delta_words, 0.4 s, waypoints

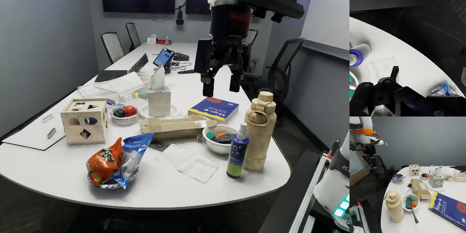R 102 146 404, -2 99 -14, -75 -11 -65, 87. Camera 467, 1 44 90, 100 -3 0

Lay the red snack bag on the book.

R left 175 down 71 away 46 tipnear 7 cw 17 tipleft 6
